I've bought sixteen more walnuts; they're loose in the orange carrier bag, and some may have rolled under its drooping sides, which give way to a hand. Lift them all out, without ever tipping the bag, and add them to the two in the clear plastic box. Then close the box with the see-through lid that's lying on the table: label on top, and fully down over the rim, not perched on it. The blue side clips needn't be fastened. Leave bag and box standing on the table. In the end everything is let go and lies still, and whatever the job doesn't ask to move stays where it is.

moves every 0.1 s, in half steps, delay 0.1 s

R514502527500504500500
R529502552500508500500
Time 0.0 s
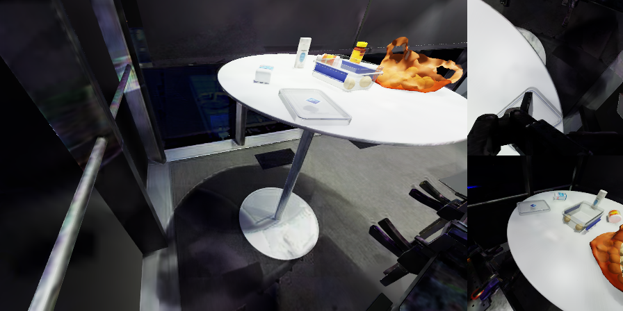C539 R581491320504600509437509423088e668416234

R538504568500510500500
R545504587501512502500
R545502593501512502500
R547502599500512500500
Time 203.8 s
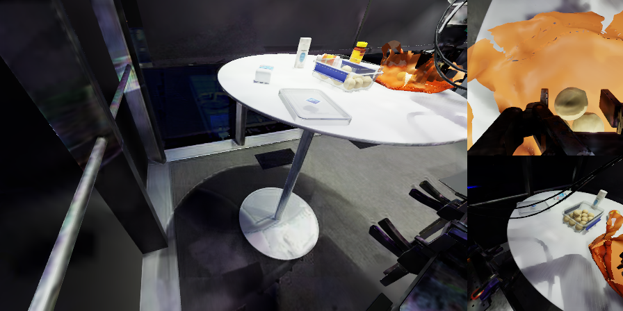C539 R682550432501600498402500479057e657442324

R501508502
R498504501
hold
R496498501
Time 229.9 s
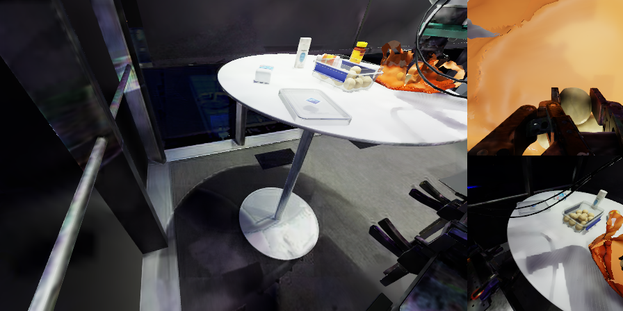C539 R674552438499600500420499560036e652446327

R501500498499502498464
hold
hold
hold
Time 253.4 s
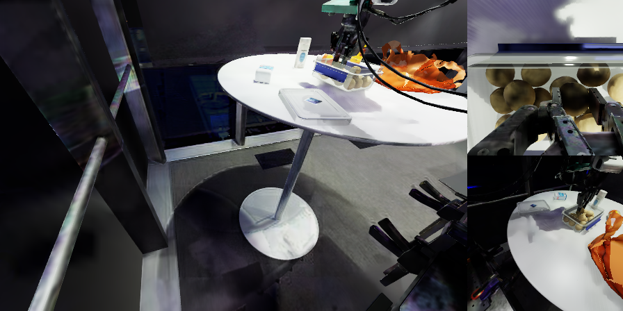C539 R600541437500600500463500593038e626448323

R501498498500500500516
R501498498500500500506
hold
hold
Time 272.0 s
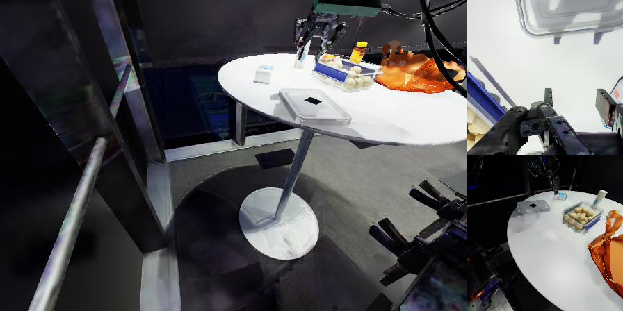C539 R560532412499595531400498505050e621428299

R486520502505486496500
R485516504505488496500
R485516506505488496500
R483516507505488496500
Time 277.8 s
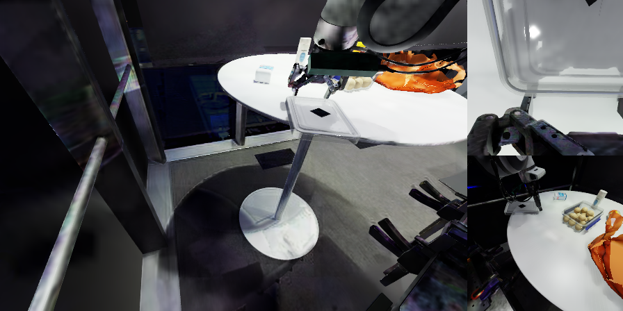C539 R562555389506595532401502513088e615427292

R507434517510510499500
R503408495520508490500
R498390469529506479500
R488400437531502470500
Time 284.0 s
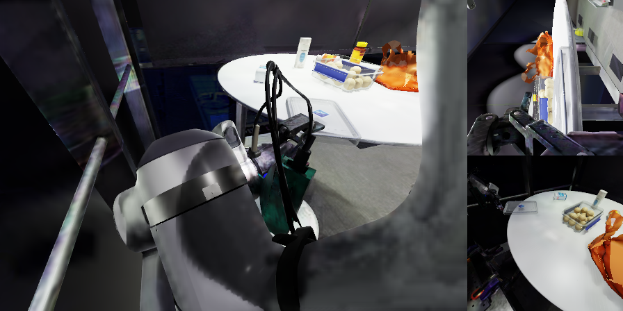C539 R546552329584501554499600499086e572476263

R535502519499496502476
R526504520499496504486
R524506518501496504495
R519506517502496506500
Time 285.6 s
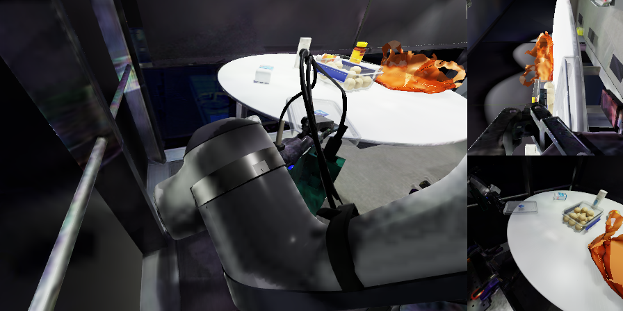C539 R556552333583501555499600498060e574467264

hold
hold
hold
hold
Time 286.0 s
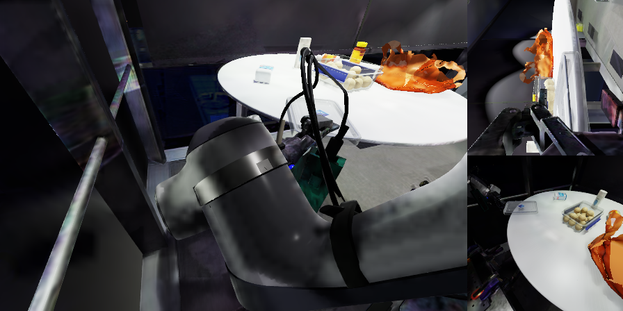C539 R555552334582502557498600499060e574467264

hold
hold
hold
R502500499499502498460
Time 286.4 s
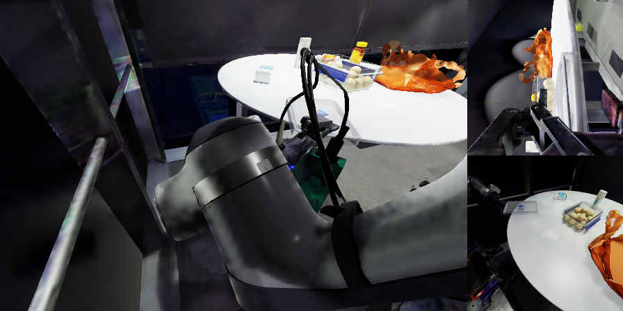C539 R555552334582502557498600499060e574467264

R502500499499502498460
R500500500499502498460
R500500500499500498460
R499500498499500498464
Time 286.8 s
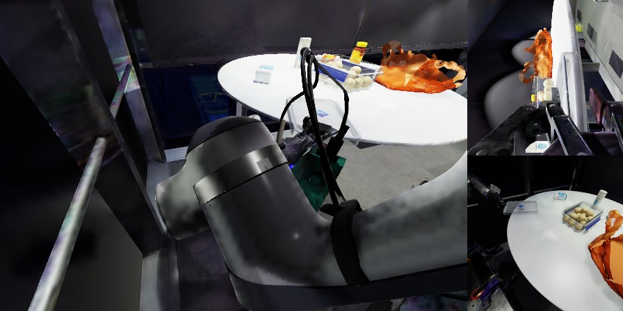C539 R555552334583502556498600499032e574467265

R499500498499500498473
R499500498499500498478
R499500498499500498478
R499500498499500498478
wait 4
R500474500
R500448500
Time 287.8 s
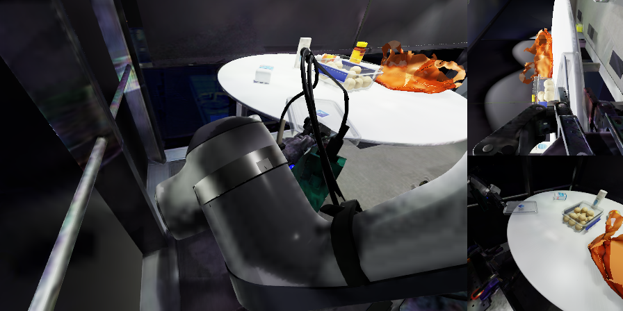C539 R556552334583502556499600499022e575466265

R501406504500498500490
R504372507500494500490
R517352522500490500490
R533346534498486499480
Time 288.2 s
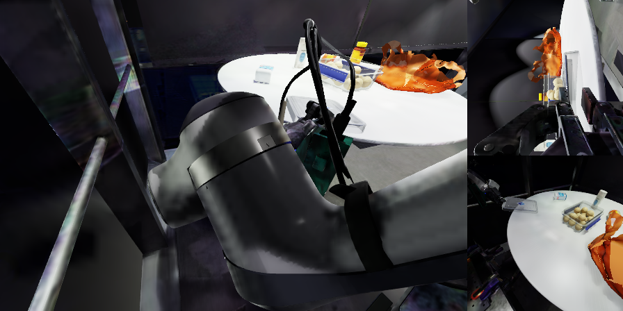C539 R554542335582500557500600499020e577461264

R556364559499482496481
R574382579499480496481
R581420589497480497490
R582450591495480497490
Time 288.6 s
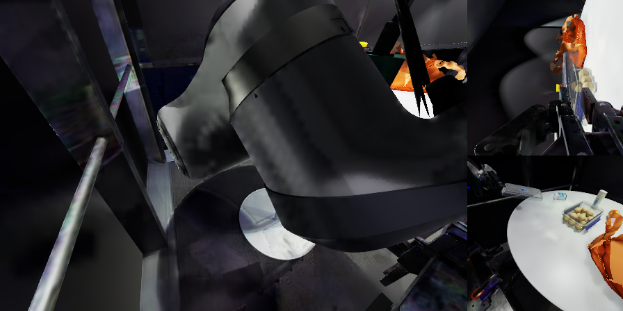C539 R559522343578497563503600501019e585446264

R576468587496482499490
R571476584496480499490
R567480583496480499490
R566480581494480502490
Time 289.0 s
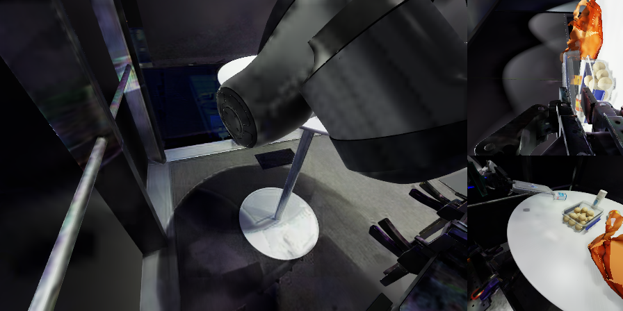C539 R568517356572495569506600501019e592437267

R566480581494482502490
R567480583494482502490
R566480581497482503490
R566482581497482503490
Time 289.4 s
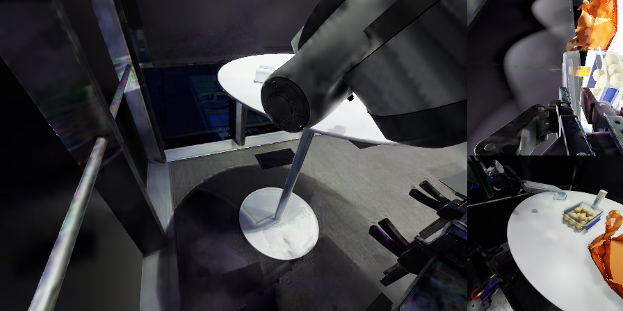C539 R576514368566493575510600500019e598432270

R568482579497482503490
R567484577497482503490
R568484579497482505490
R568484579497482505490
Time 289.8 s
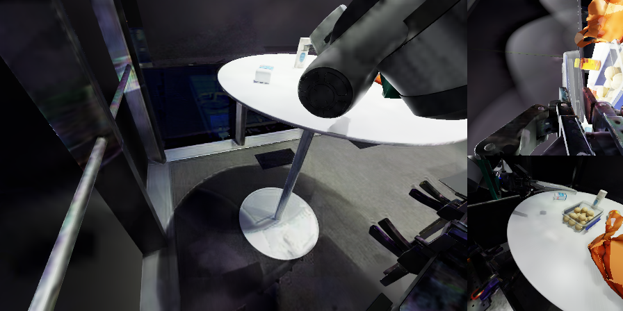C539 R585512380559492580513599501019e604428273

R565484577498482507490
R565488577496484507490
R565492577496484507490
R565494577497484505490
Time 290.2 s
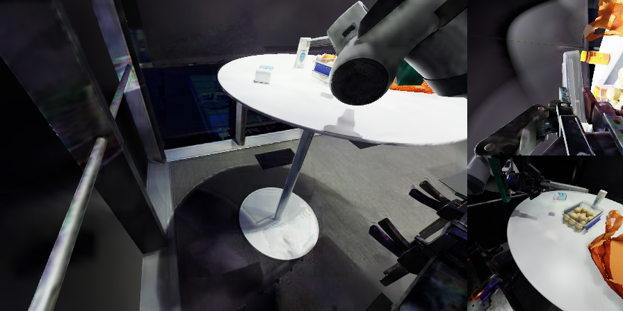C539 R593510393552491585515599501019e609425277

R565500577497486505490
R565506577497486505490
R562510572498488507490
R546508553498492507490
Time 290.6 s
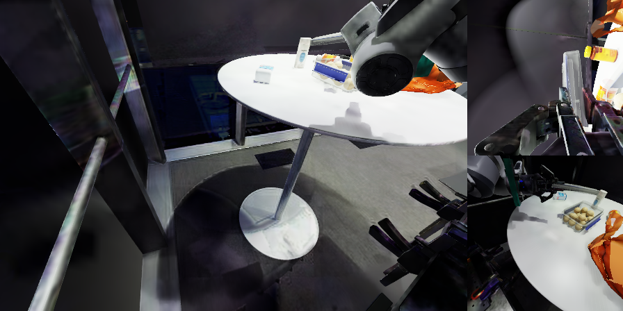C539 R601509404546491588517599502019e613424280

R540512547498494507490
R530514541498494507490
R528516540500494506490
R528514540500496506490
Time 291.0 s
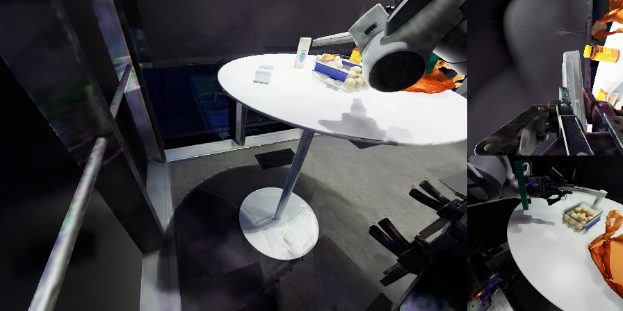C539 R607510410543492590516599501019e614424283

R525514537500496506490
R520512536500498506490
R518510534502498506490
R516508535502498506490
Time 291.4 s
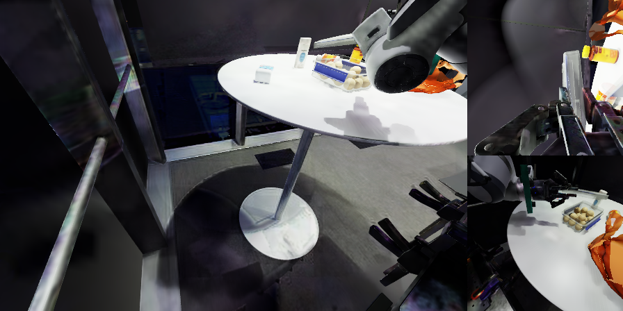C539 R610512413542492591517599501019e614424285

R516508535502498506490
R516508533500498506490
R512506528500498506490
R509504524500498506490
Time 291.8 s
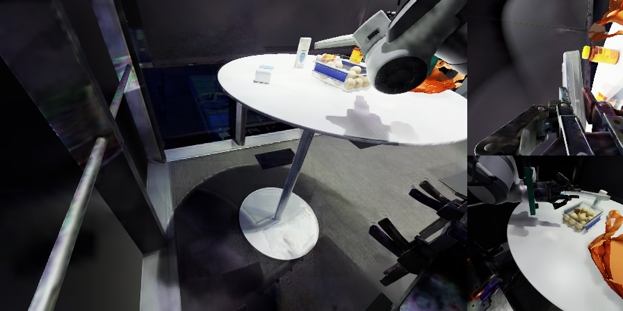C539 R611513416541492591517599501019e614425286

R508502521500498506490
R505502519500498508490
R507502519502498508490
R507502519502500506490
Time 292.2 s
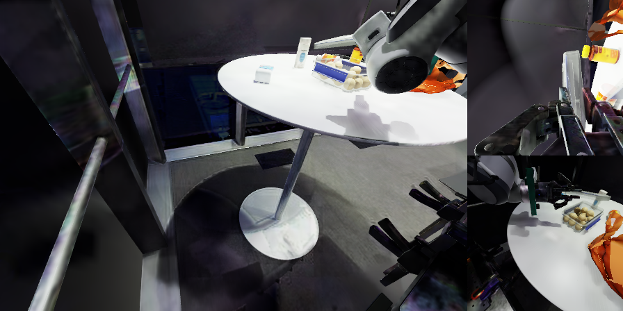C539 R611513416541492591517599501019e614425287

R506502515
R503502510
R499502504
hold
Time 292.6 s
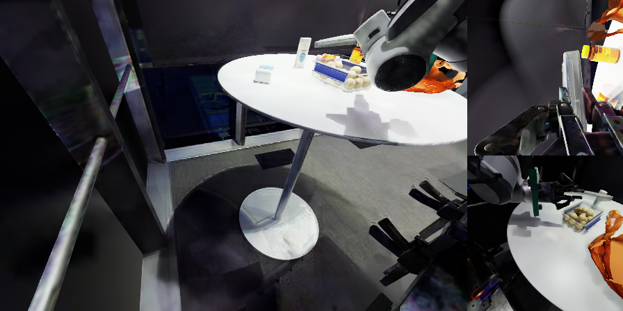C539 R612513418541492591515599502019e613426287

hold
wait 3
R499512496499500496490
R501526496498500494490
R501534496498498494490
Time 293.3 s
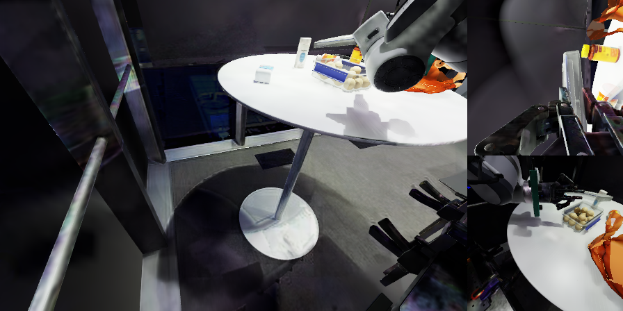C539 R612514419541492591515599502019e612427288

R499540496
R497540497
R493538498
R491526498
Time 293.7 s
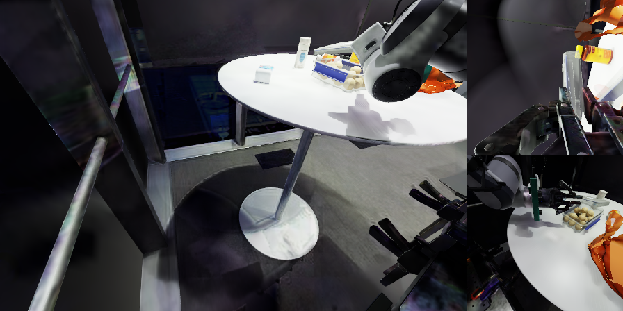C539 R613519418540492591517599501019e610429289

R492516500
R501506502
R511502503
R518500505
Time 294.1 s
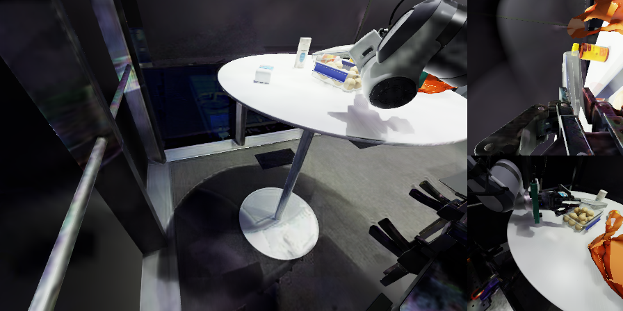C539 R613522418540492591517599501019e608431290

R525500508
R523500506
R518502503
R512508497498502507490
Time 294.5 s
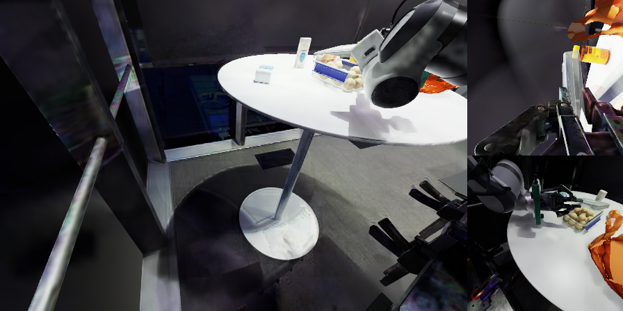C539 R615521419540492591517599502019e608431291

R509512493494504514490
R510516491491506521490
R514514490491508526490
R514506490493510521490
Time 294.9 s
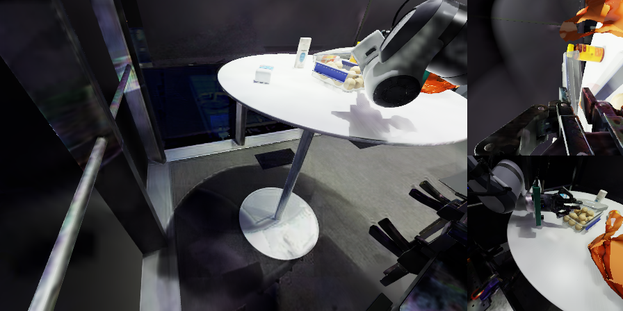C539 R615524420540495592512599500019e608431291

R514500490496508514490
R512502484499508511490
R511508478503506510490
R509512474505506509490
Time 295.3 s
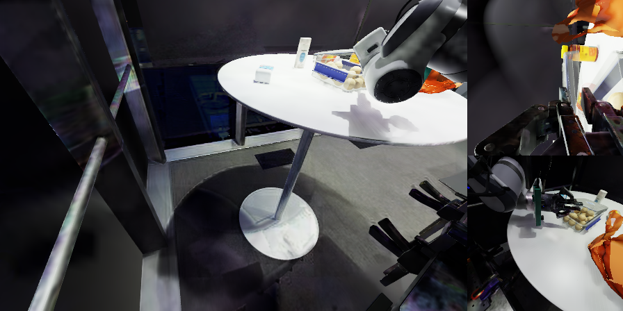C539 R616524420541498591506600499019e609430291

R511516472504506507490
R512516470506506507490
R514514469509508504490
R513510473509508502490
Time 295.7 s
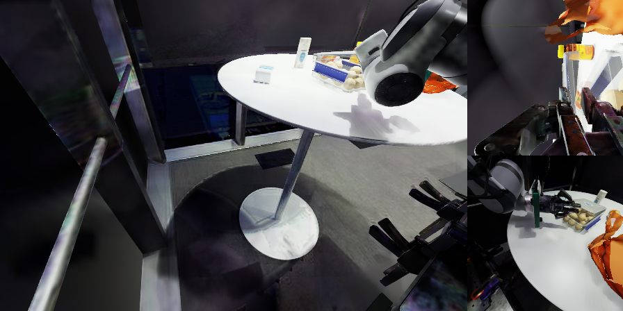C539 R616526418541499591502600500019e609430291

R512506476506508500490
R511502480504506501490
R510500483504506501490
R510498483504506499490
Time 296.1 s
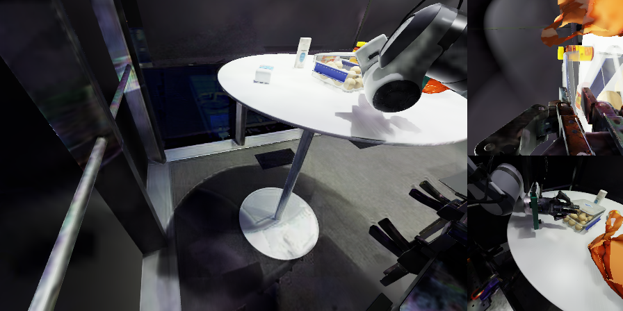C539 R616528417541498591501600502019e608431291

R510498483504506499490
R508500483
R507500488
R505500495
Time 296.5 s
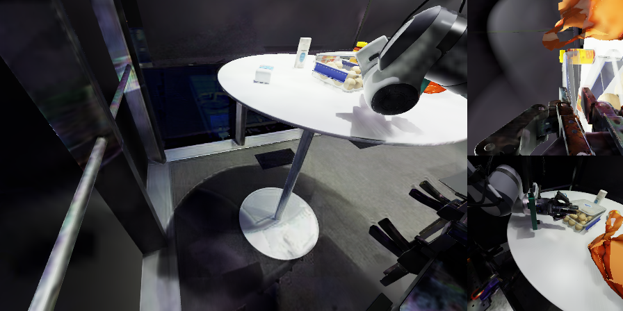C539 R617527415543496590502600504019e608431291

R506500498
R504500501
R504500501
hold
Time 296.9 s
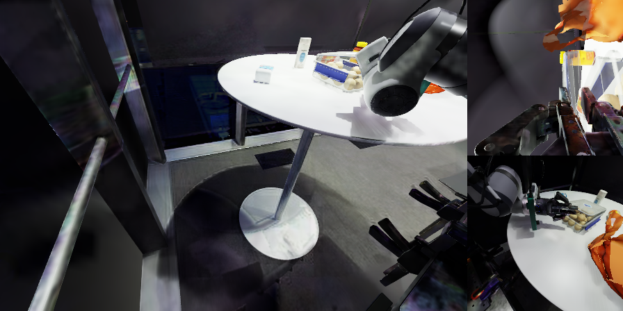C539 R617528415543496590502600504019e608431291

hold
hold
hold
R500498500498500501514
R500498500498500501514
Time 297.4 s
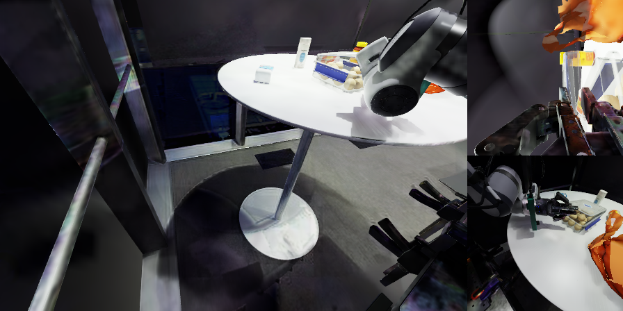C539 R617528415544496590502600504019e608431291

R500498500498500501514
R498498501498500501506
hold
hold
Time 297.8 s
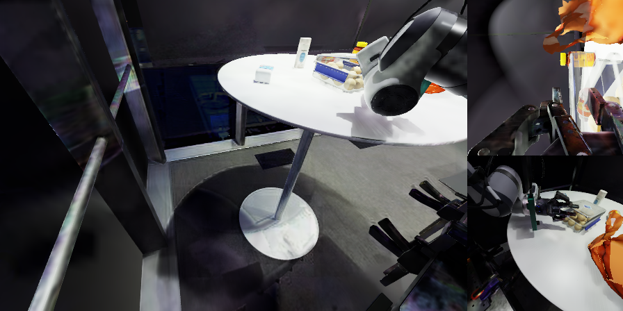C539 R618527415544496590502600504033e608431291

hold
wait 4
R505504488
R510504476
R516504462
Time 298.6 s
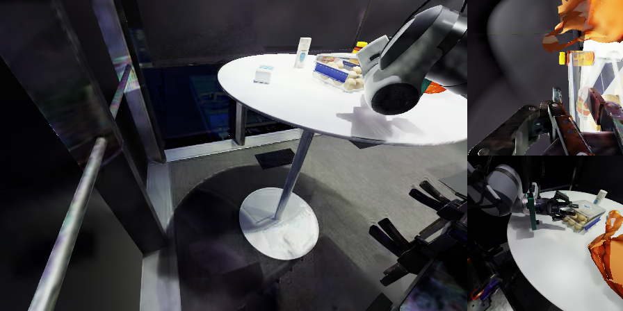C539 R618528415544496590501600503033e608431291

R518502453
R512496430
R502486420
R494480429506498500500
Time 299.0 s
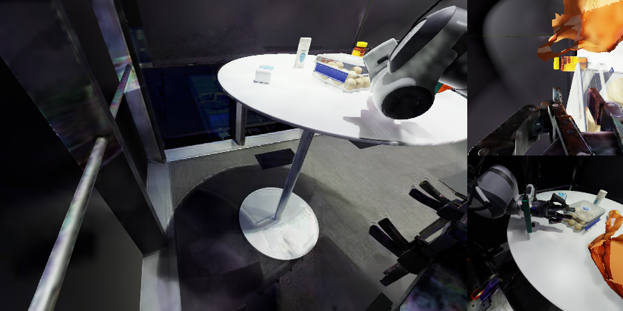C539 R620529409544499590502600500033e610429289

R488472437506498500500
R489468447508498500500
R489466455508500500500
R491468461506500500500
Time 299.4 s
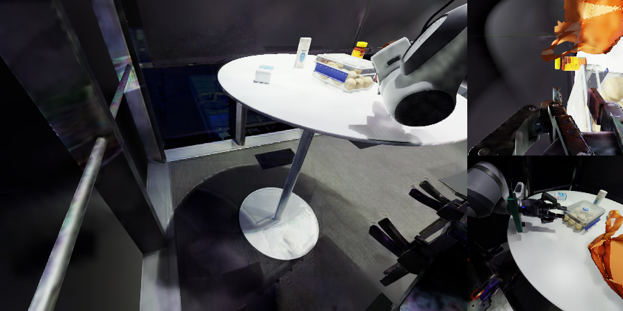C539 R618527400544499590501600501033e613425285

R491472467
R492474473
R495474474505500496500
R493476477505500496500
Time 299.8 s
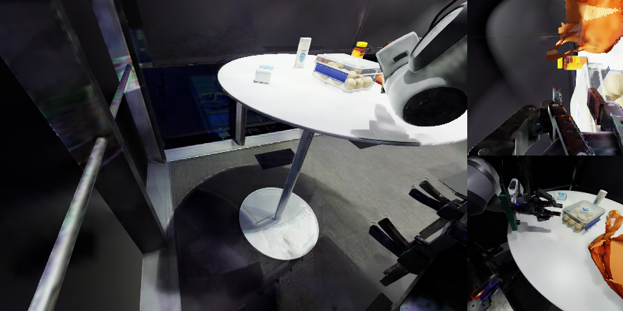C539 R617525396544499590500600501033e616422282

R493476477505500496500
R494478479505500496500
R496480485505500496500
R497484488505500496500
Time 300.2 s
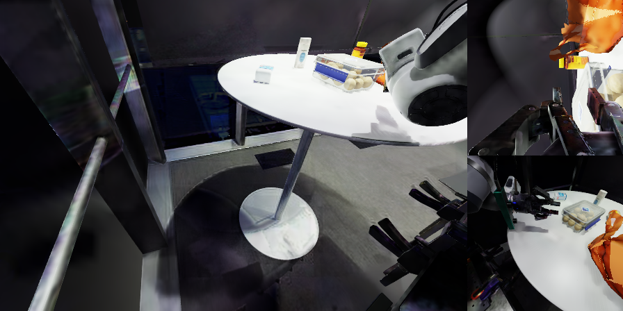C539 R616524394543499590500600501033e618421281

R498486492505500496500
R498486494507502496500
R498488494507502496500
R497490497505500496500
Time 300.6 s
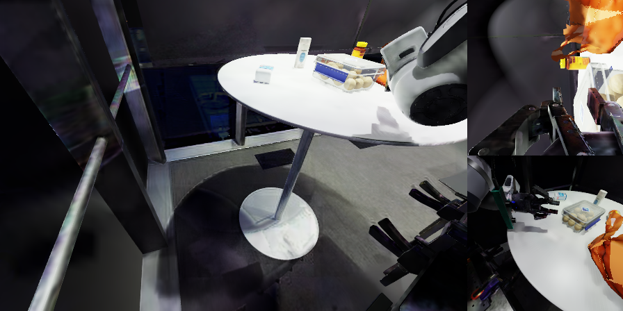C539 R616522393544498590500600502033e618421280

R498496499
hold
hold
R501502504
